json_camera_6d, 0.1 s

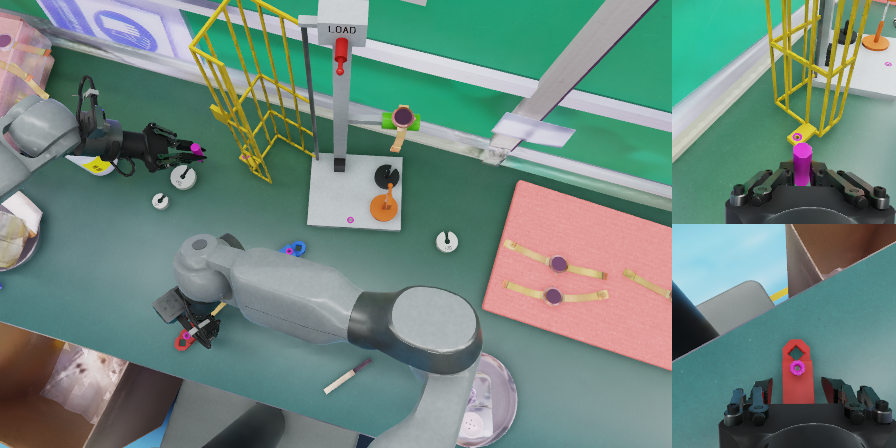R -288 216 954, -30 50 81, -70 -70 17, 53. L -275 -144 964, 70 1 72, 23 95 -23, 17. Camera 997, 0 -24 -97
{"right": {"position": [-0.288, 0.216, 0.954], "rotation": [-0.651, 0.513, -0.560, -0.697, -0.695, 0.175], "gripper": 0.053}, "left": {"position": [-0.275, -0.144, 0.964], "rotation": [0.680, -0.326, -0.657, 0.231, 0.945, -0.231], "gripper": 0.017}}

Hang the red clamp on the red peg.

{"right": {"position": [-0.288, 0.216, 0.954], "rotation": [-0.652, 0.511, -0.561, -0.696, -0.696, 0.175], "gripper": 0.050}, "left": {"position": [-0.275, -0.144, 0.964], "rotation": [0.681, -0.326, -0.656, 0.230, 0.945, -0.230], "gripper": 0.000}}
